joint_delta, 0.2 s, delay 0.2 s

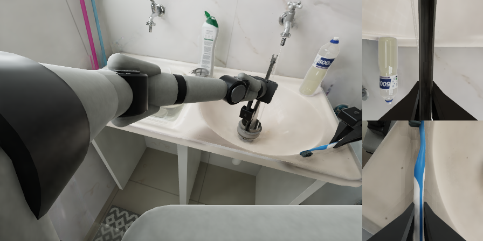R joints -12 102 -20 -103 22 -33 -75, 378 -380 35, -15 43 -89, 95 30 -1, 10. L joints -62 0 -78 -70 -103 -4 -22, 595 -230 80, 68 -60 -41, 64 76 -5, 12. Torso joints 617. Base. Camera 62 61 457, 70 1 -72, 0 -100 -1

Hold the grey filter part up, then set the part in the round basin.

R506496499503492497507490 L510491497512492506500488 B500500500
